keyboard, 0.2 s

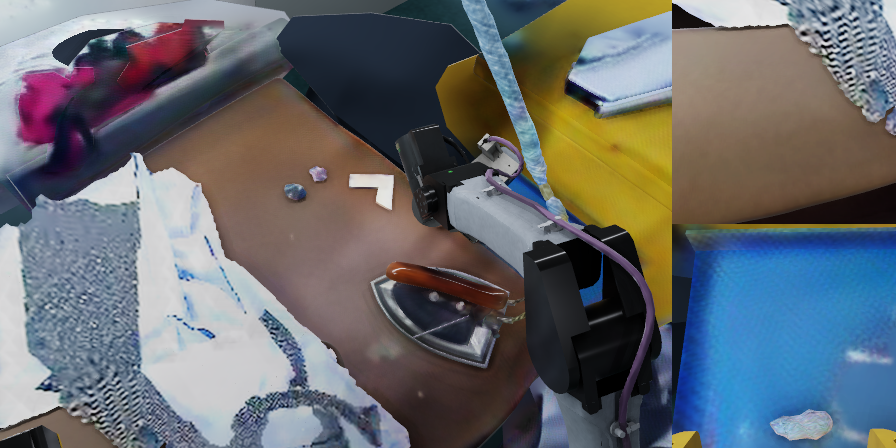R 226 745 560, 55 66 52, 66 4 -75, 50. L -282 499 101, -16 88 44, 93 -1 36, 93. Camera 805, 0 82 57, 100 0 0

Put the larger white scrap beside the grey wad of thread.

R> d3 f9 w3 e1 x1
